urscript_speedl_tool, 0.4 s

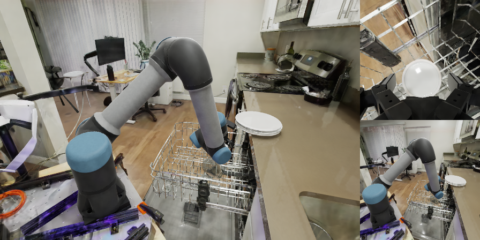R 259 582 877, 30 80 53, 72 18 -67, 85. Camera 405, 0 44 90, 100 0 0

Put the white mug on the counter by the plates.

speedl(in_tool([0.000, 0.000, 0.001, 0.00, 0.00, 0.00]), a=5)
rq_move(0)
